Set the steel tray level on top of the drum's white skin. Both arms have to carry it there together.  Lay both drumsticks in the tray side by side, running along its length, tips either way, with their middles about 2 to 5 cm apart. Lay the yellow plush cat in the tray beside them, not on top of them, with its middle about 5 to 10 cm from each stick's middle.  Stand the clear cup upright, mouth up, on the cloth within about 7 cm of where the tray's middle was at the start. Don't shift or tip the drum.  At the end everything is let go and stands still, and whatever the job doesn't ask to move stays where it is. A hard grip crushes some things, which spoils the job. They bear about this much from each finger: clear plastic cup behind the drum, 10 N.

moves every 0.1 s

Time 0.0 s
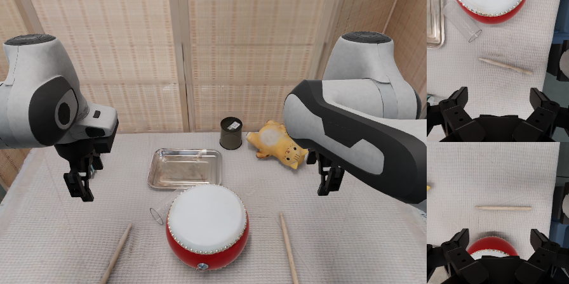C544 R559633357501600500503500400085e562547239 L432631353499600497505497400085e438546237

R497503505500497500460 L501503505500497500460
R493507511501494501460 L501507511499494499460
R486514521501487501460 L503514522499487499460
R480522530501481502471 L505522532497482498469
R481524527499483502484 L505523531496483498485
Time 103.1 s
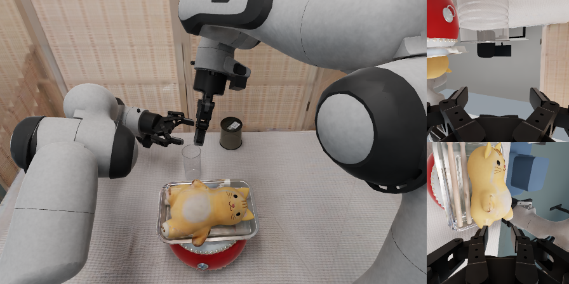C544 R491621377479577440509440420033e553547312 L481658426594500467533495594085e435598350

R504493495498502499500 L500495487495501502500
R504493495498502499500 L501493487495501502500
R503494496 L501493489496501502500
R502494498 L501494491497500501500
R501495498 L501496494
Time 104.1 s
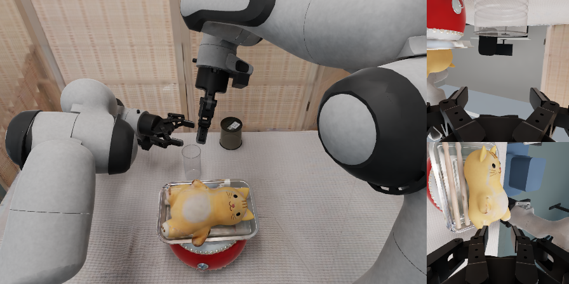C544 R493619377479577439507439421033e554547311 L481656422594499466534500594085e436593348

R498501498 L500503504
R498501498 L500502503
R499502498 L500502503
R500502499 L500502502
L500501502
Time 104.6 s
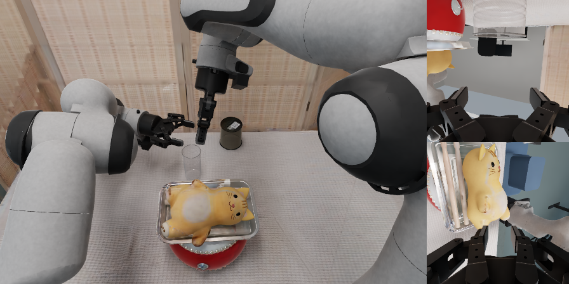C544 R493620376479576439507439421033e554547311 L481656423594500466534500594085e436593348

L500501502
L500501502
L500502502
L499502501
L499503501
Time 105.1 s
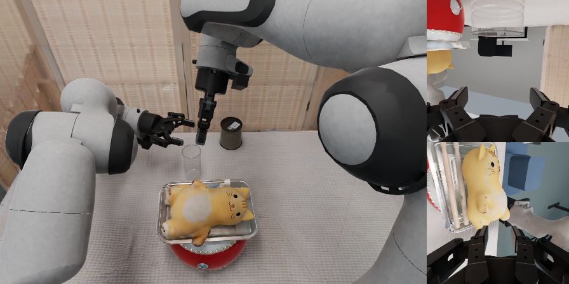C544 R493620376479576438507438422033e554547311 L481656423594500466534500594085e436593348

L499503500
L499502500
hold
hold
hold
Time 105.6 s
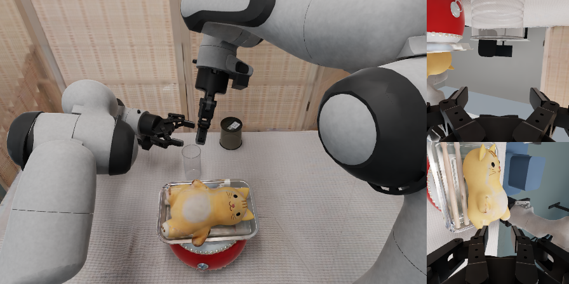C544 R493620376479576439507439421033e554547311 L481657423594500466534500594085e436594349

L499498500
hold
hold
hold
hold
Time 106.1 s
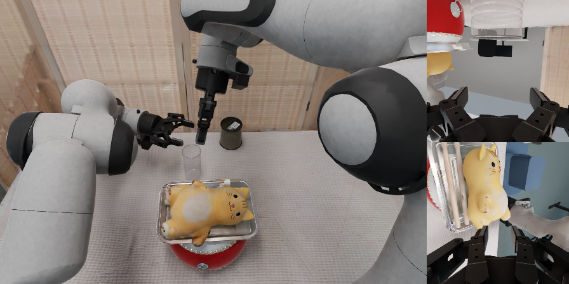C544 R493620376479576439507439421033e554547311 L481657423594500466534500594085e436594349

hold
hold
hold
hold
hold
